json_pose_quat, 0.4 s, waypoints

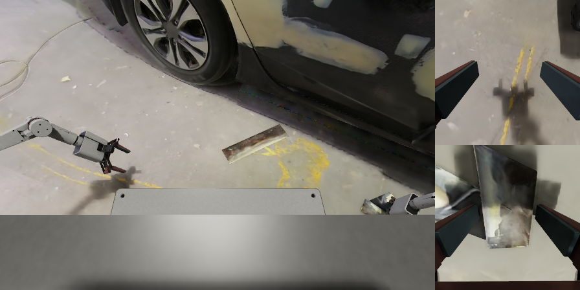R 282 -709 9, 0 0 -100, -75 66 0, 75. L 454 367 192, 1 -50 -87, -100 0 -1, 78. Base. Camera 115 1 958, 48 0 -88, 0 -100 0
{"right": {"position": [0.282, -0.709, 0.009], "rotation": [0.001, -0.410, 0.912, 0.001], "gripper": 0.075}, "left": {"position": [0.454, 0.367, 0.192], "rotation": [0.180, 0.681, -0.685, 0.185], "gripper": 0.078}, "base": [0.000, 0.000, 0.000]}

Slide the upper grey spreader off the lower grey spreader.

{"right": {"position": [0.281, -0.709, 0.004], "rotation": [0.000, -0.410, 0.912, 0.001], "gripper": 0.076}, "left": {"rotation": [0.181, 0.682, -0.684, 0.185]}}
